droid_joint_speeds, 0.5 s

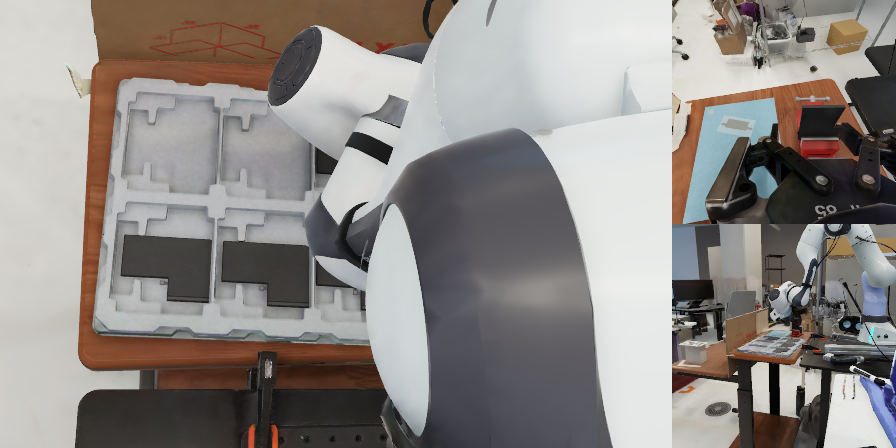R joints 13 29 -13 -128 -58 124 -28, 470 -158 76, -14 -78 -61, -98 20 -3, 78. Camera 148 200 851, 38 -19 -91, -9 -98 16

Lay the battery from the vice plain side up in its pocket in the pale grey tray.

[-0.40, -0.25, 0.04, -0.21, 0.46, 0.61, -0.68, 0.10]
